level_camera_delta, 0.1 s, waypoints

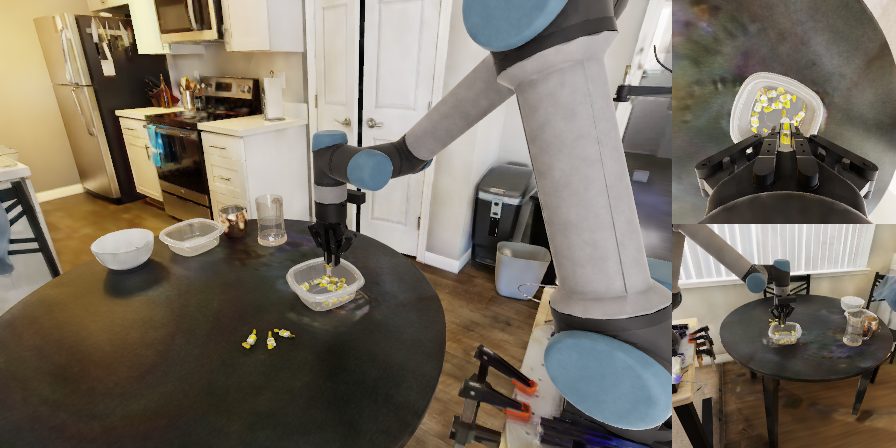R -14 440 778, 0 100 -1, 81 -1 -59, 12. Camera 551, 0 41 91, 100 1 0

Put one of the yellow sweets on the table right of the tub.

R500497502501500501488
